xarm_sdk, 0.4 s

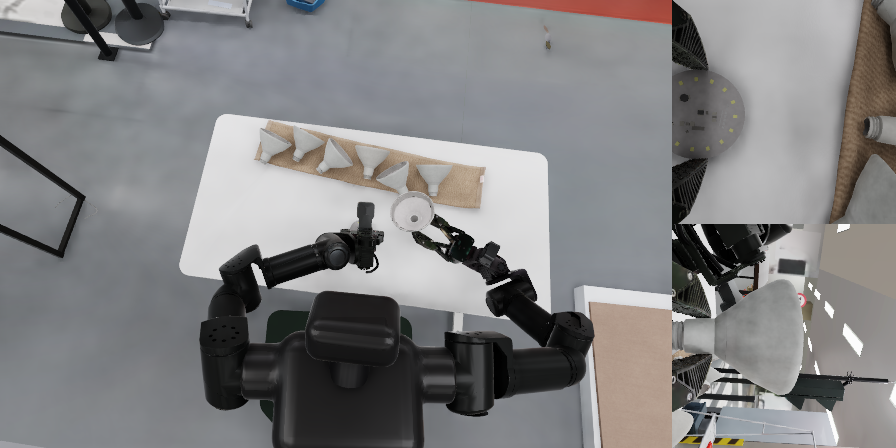R 398 -200 213, 48 87 13, 87 -49 7, 33. L 436 -59 2, 49 -2 -87, -2 -100 1, 77. Camera 13 33 1354, 31 -1 -95, 2 -100 1
right.set_servo_cartesian([398.4, -199.5, 213.1, 27.0, -81.3, -146.1])
right.set_gripper_position(296)
left.set_servo_cartesian([435.6, -58.9, 2.2, 179.4, -29.7, -1.1])
left.set_gripper_position(686)

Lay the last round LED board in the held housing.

right.set_servo_cartesian([398.5, -199.7, 213.0, 26.9, -81.3, -146.0])
right.set_gripper_position(0)
left.set_servo_cartesian([429.5, -57.5, 32.4, 179.7, -29.6, -2.2])
left.set_gripper_position(589)
